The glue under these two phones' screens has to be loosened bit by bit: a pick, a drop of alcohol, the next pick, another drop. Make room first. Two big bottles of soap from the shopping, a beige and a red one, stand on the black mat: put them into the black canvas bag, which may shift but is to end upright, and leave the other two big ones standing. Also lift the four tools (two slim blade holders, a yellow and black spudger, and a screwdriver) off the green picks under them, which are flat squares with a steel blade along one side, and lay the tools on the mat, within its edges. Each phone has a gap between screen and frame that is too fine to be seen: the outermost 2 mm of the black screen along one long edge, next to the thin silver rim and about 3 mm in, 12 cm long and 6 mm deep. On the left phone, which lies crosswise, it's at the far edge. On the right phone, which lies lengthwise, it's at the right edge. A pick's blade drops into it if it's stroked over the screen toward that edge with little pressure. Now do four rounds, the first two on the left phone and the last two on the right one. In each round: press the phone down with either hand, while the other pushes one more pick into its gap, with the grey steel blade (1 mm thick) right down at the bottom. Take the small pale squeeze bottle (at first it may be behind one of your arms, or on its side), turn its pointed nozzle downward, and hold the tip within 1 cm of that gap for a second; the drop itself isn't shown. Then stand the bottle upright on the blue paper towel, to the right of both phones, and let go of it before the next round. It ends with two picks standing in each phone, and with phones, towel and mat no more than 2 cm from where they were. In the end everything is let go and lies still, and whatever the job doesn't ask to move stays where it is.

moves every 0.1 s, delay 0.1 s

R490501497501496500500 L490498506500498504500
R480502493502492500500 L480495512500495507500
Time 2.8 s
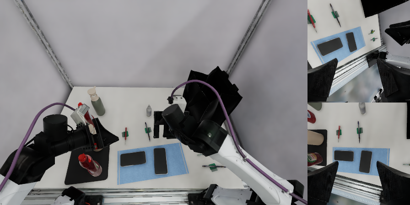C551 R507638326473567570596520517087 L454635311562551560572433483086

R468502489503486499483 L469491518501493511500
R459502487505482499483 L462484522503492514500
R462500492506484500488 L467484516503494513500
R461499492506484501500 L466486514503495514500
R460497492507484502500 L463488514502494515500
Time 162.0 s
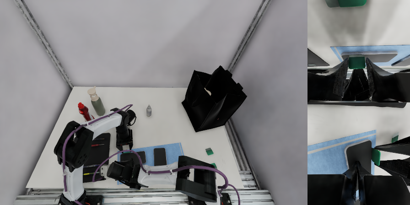C551 R460707309456574550496442581000 L459706323507598480599497517037

R513516492495499493500 L500503504502500495490
R513516492495499493500 L500503504502500495490
R513516492495499493500 L501503504502500496490
R513516492495499493500 L500501502501500498514
R513516492495499493500 L499499500500500500514
R513516492495499493500 L499499500500500500514
R513516492495499493500 L498498498
R513516492495499493500 L498484498
R513516492495499493500 L498471498
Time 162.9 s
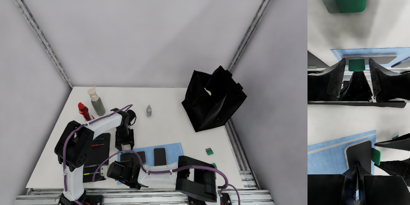C551 R459707309456574550496442581000 L459707324506598482599497516049

R506495496498500496500 L493453499501497500500
R499474500500500500500 L488438500503495500500
R504457507499501503500 L471432499508490502500
R509441514499502506500 L456430499513486504500
R514436523499504512500 L449442499514483505500
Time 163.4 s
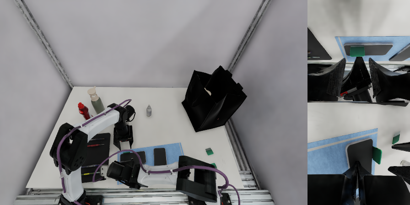C551 R461706309458577548494444583000 L457695325505599486598497519049

R516433534501505519500 L448457497512483506500
R519440537501505522500 L451473493508484507500
R512457526502503517500 L465486490503489506500
R508463526502501518500 L465488492505489505500
R506463529503501521500 L464486493508488505500
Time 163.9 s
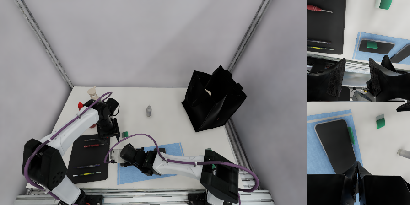C551 R471695319453574548508449586000 L442682327500600502594500535049

R512463533503501523500 L459483494510487505500
R515459541505503526540 L457481500513486505500
R512457543507503528540 L457483502514486505500
R508459539507501527540 L458488502513486505500
R508461540508500527527 L460491503512486505500
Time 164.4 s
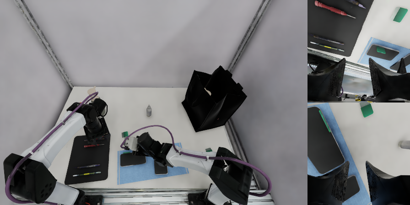C551 R482695330446569548523457587040 L429678325491599511588502548049

R508461541508500528523 L462492505512487505500
R509461541509500528513 L465493505512488505500
R510462541509500527500 L467495505511489504500
R509463542510499527500 L469496506511489504500
R509466541509499526500 L471496507510490504500
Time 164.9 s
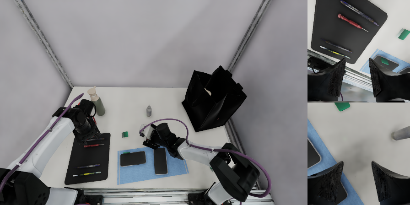C551 R492696344435557551538467586064 L417677327483597520580502560049

R508472542508498525500 L479496505508493503500
R508475543507497525500 L487496503506496502500
R505473542508496524500 L492495500505498500500
R500470546508495524500 L494495499504498500500
R492465551509493525500 L494495498504498500500
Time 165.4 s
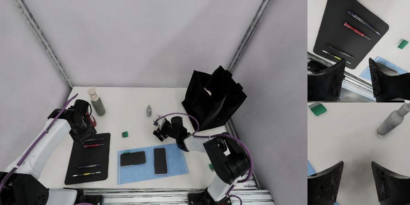C551 R501700357426543551549482585064 L412677328479595523577502564049

R487459552511492523500 L494495498504498500500
R484459555511491523500 L495496498503498500500
R483462552510491521500 L496497499
R483465546510491519500
R485471539509492516500
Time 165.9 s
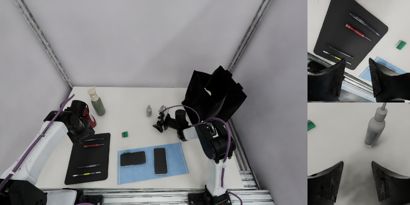C551 R498702373416527546547497588064 L410676328478594526575499566049

R487473533509492514500
R488473532509493512500
R491472528509494509500
R493473522510496507500
R493473519510497506500
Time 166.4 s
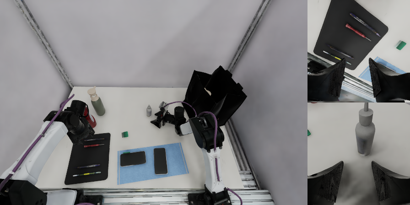C551 R495705381410518540541506591064 L410676328478594526575499566049

R494475518511498505500
R494477518510499504500
R495478518510499504500
R495480518509499503500
R495482517509499503500
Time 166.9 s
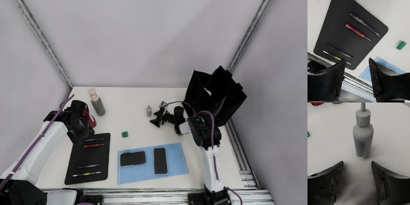C551 R493706383409514538539506592064 L410676328478594526575499566049

R496482515508500502500
R497482513507500502500
R498482512506500502500
R498482512506500501500
R498482512505501501500
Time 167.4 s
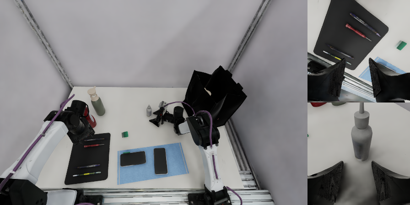C551 R492706384408512537538504592064 L410676328478594526575499566049

R498482511505501501500
R498482511505501501500
R499485508504501501500
R500489506503501501500
R500492503
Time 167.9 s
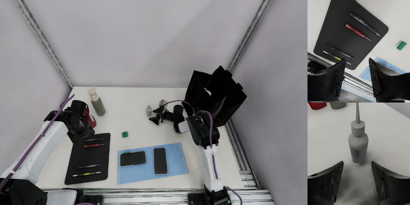C551 R492704386408510538538502592064 L410676328478594526575499566049

R500493502
R500493502
R500493502
R500494502
R500494501
R500494501
R500494501
R500494501
R500494501
R500494501
R500495501
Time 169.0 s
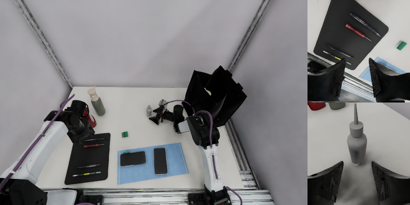C551 R492703387408510539539502592064 L410676328478594526575500566049

R500496500
hold
hold
hold
R500502499
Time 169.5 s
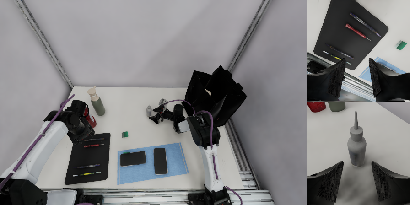C551 R492702387408509539539501592064 L410676328478594526575500566049

R500502499
R496504502
R492505504
R490506505
R492509505
R491515502
R489520500496499499500
R487523500496499498500
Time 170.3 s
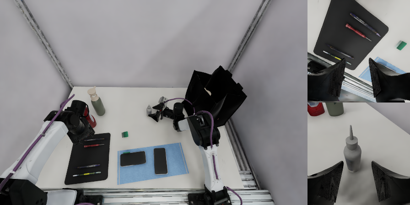C551 R491698390408506540539497592064 L410676328478594526575500566049

R486526499495499498500
R489530498494499498500
R492532496493500498500
R494532496493500498500
R495530495493500498500
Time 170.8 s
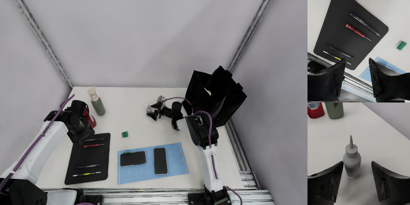C551 R488697391408505539539496592064 L410676328478594526575500566049

R495529495493499498500
R495529495493499498500
R495526495494499498500
R497518495495500498500
R499506498
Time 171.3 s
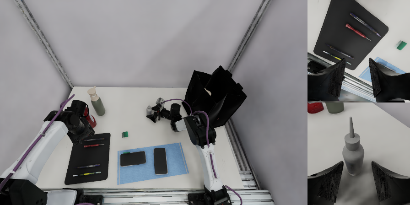C551 R487703390408508538539499592064 L410676328478594526575500566049

hold
R501498501
R501497501
R501496501
R501496500
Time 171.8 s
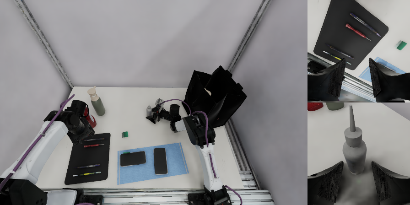C551 R487705390408510539539501592064 L410676328478594526575500566049

R501496500
R501496501
R501496501
R501496501
R501497501
R501496501
R501496501
R501497501
R501497501
R500497501
R500497500
R500497500
R500497500501500500460
R500497500501500500460
R500499500500500500460
R500500499500500500468
R500500499500499500468
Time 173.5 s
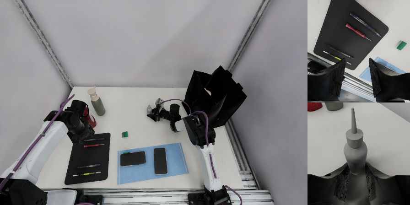C551 R487705390409510539540501592033 L410676328478594526575500566049

R500500499500499501468
R500487499499500500490
R498474498
R495463494494501500490
R493458490490503499490
R490466483482504498490
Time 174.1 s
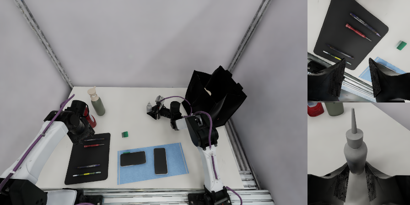C551 R487696391409510540540500592033 L410676328478594526575500566049

R486477476476505496490
R485491470470505495490
R487500467467506494490
R489504467466507494490
R491505468466508493490
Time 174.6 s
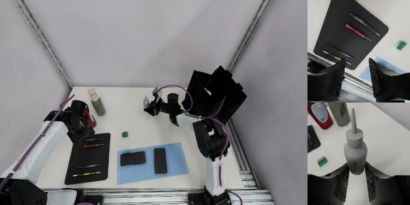C551 R483681383411522541545516588033 L410676328478594526575500566049

R490503469466508494490
R489499470467508494490
R488495472468508494490
R489494471469508494490
R489495470469508494490
